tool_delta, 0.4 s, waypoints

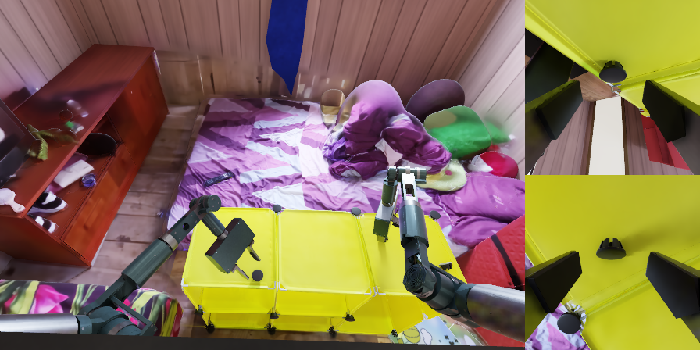R 456 820 445, 23 96 -14, -51 0 -86, 64. L -27 828 315, 54 78 -32, 53 -1 85, 63. Base. Camera 878, 1 75 66, 100 -2 0

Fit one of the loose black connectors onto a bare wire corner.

R500499530500501499498 L512499533501502499499 B500500500
